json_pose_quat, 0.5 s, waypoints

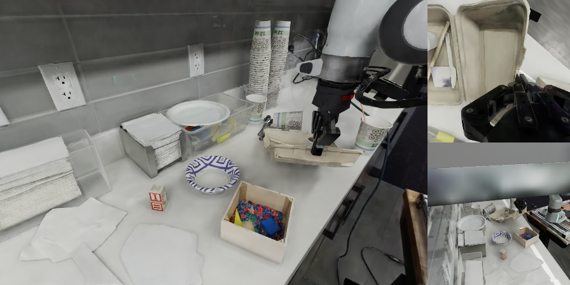R 399 7 136, -3 6 -100, -37 93 7, 5. Camera 388 501 432, 45 -71 -54, -84 -54 0
{"arm": {"position": [0.399, 0.007, 0.136], "rotation": [0.010, 0.190, -0.981, -0.034], "gripper": 0.005}}

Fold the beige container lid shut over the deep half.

{"arm": {"position": [0.419, -0.036, 0.177], "rotation": [0.049, 0.190, -0.949, -0.245], "gripper": 0.000}}
